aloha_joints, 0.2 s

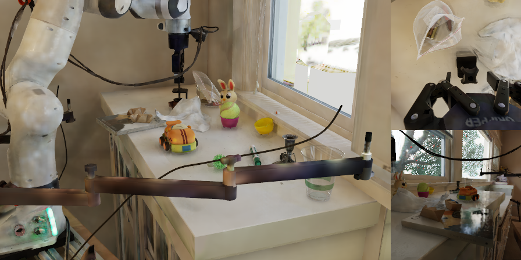R joints 3 26 26 -87 -12 111 -107, 623 271 108, 0 0 -100, -67 -75 0, 75. Camera -326 -1121 515, 56 76 -33, 81 -59 0
[0.044, 0.451, 0.456, -1.526, -0.217, 1.940, -1.861, 0.86]

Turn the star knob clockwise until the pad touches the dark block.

[0.044, 0.451, 0.454, -1.525, -0.216, 1.939, -1.856, 0.41]
